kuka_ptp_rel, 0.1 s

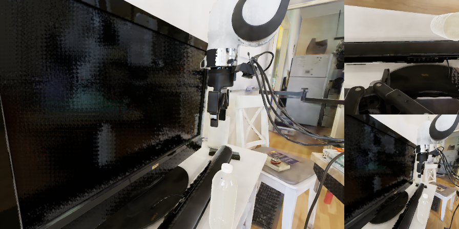R joints 18 9 -27 -138 6 144 5, 77 476 271, -1 -5 -100, -96 29 0, 88. Camera -453 505 410, 95 22 -22, 23 -97 4

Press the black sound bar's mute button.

END
